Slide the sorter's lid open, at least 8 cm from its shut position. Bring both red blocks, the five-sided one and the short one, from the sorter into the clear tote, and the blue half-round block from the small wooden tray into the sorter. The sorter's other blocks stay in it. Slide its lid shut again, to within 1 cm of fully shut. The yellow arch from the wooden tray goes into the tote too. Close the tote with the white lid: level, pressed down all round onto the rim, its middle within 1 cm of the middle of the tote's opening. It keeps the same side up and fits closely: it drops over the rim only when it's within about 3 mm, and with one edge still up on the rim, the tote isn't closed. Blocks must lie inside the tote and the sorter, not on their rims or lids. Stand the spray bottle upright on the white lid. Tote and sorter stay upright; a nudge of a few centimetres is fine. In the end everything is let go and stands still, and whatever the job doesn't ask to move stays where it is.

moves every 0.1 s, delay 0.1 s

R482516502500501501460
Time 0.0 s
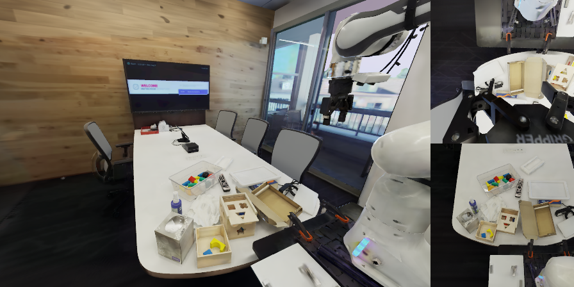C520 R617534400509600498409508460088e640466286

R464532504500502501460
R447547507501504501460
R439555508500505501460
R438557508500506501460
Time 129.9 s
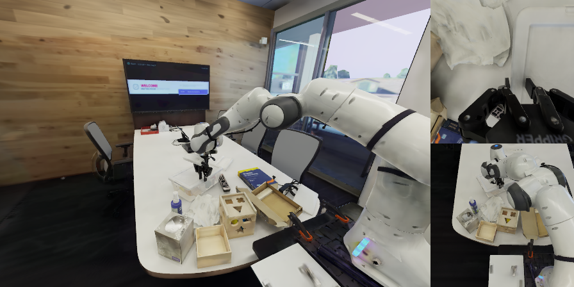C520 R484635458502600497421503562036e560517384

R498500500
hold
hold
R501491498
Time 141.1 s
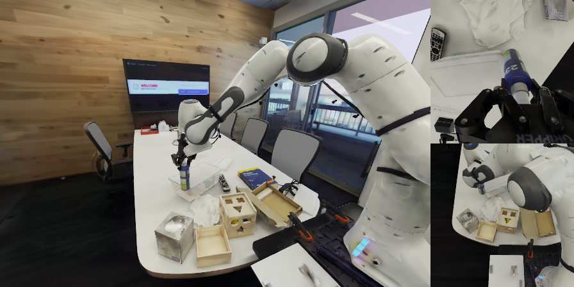C520 R463599431486597519427503432049e566484370

R509483535496498499490
R507484529496498499490
R506485532496498500490
R506485534495498500490
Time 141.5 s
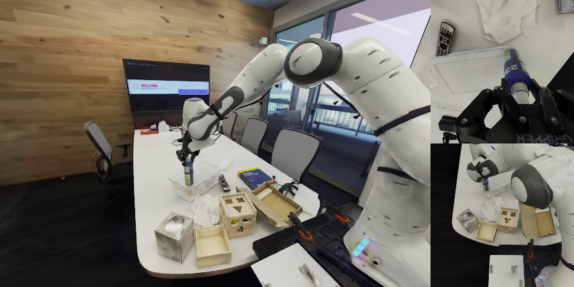C520 R466598441487597519427504432049e567486373

R506485538495498500490
R504484530495498500490
R504485532496498501490
R503485533496497501490
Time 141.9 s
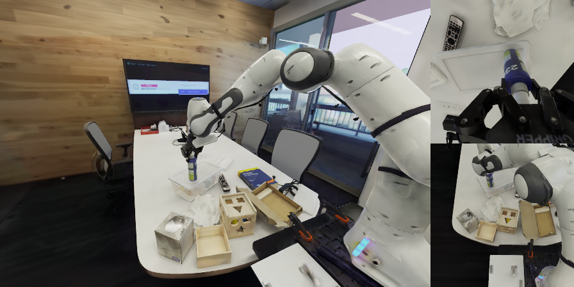C520 R469599452487597519427504432049e568490378

R503485534496497501490
R503486537495498501490
R502487539495498501490
R501488539495498501490
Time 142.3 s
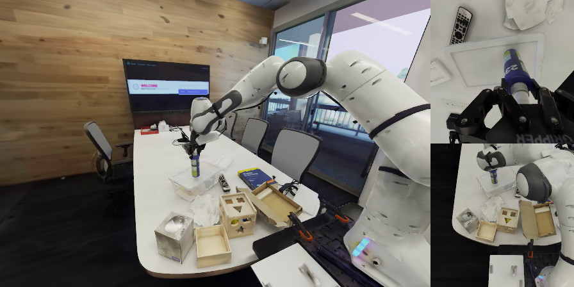C520 R472599463488597519427504432049e568495382

R499488537496497501490
R497487528496497502490
R494486516496497502490
R493484506495497502490
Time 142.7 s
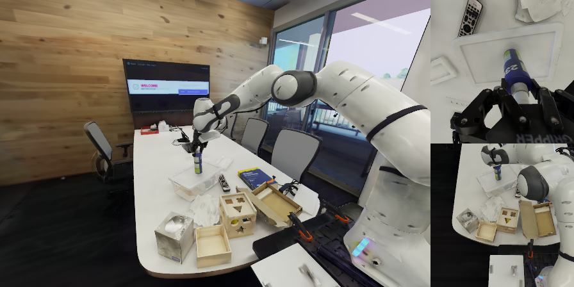C520 R474601475488597519427505432049e568502387

R493482499495497502490
R493481496495497502490
R495486496496498502490
R497492496496498502490
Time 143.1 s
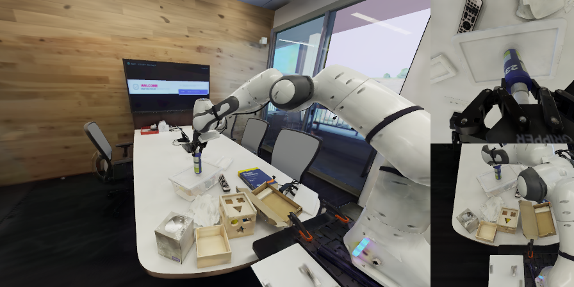C520 R473601476488597519427504432049e568505388

R499499496496498501490
R501504496496498501490
R500504497497498501490
R500502498497498501490
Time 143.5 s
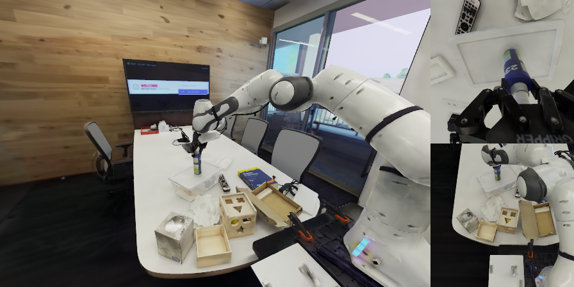C520 R473603475488598517427503432049e568506388

R499499498498498502490
R498496499498498502490
R498498498498498502490
R499501498498498502490
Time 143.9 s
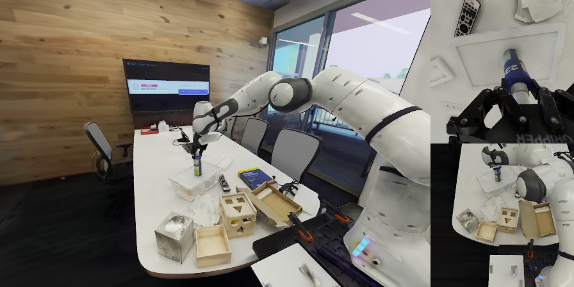C520 R474605475488598516427503432049e567507388

R499501498498498502490
R499501498498498502490
R499501498498498502490
R499501498498498502490
R499500498
R498500497
R498500497
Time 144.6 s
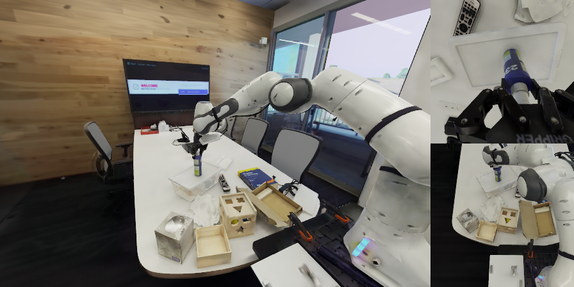C520 R474605475487598515428501431049e568507389

R498500496
R498500497
R499500497
hold
